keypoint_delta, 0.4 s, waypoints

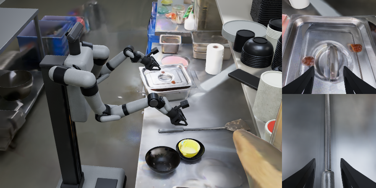R 251 1206 1484, 75 65 6, 9 0 -100, 37. L 115 1099 1920, 82 56 14, 16 0 -99, 43. Base. Camera 1276, 0 56 83, 100 0 0

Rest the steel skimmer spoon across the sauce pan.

R542549500497504506499504497 L500500500501500496499500504 B500500500
